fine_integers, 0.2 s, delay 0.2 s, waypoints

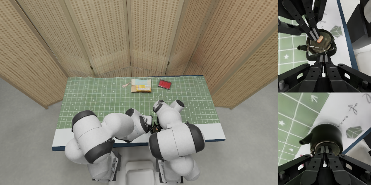R 256 -162 85, -25 36 -90, -84 -54 2, 2. L 236 -88 106, -5 -46 -89, -100 9 1, 2. Camera -87 -7 1261, 49 1 -87, 3 -100 0
25618,-16236,8471,-25251,13764,6012,156,23555,-8846,10626,18532,-20250,4441,172

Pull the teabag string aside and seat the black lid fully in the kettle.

25517,-16790,7743,-25662,13451,5761,0,22597,-8387,11894,18479,-20216,4634,0
